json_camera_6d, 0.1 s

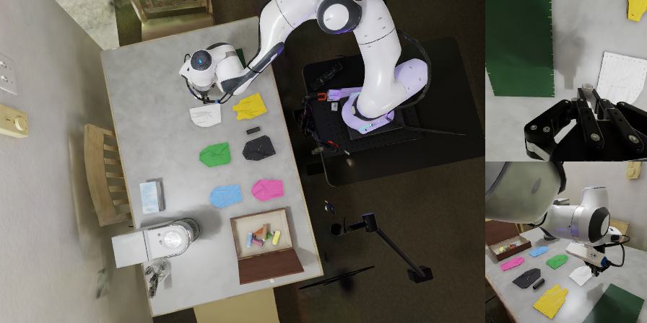R -168 -290 1384, -10 12 99, 22 97 -9, 16. Camera 1414, 0 -10 -99
{"arm": {"position": [-0.168, -0.290, 1.384], "rotation": [0.971, -0.208, 0.120, 0.219, 0.971, -0.092], "gripper": 0.016}}

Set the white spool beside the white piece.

{"arm": {"position": [-0.173, -0.283, 1.429], "rotation": [0.976, -0.183, 0.116, 0.195, 0.975, -0.103], "gripper": 0.000}}
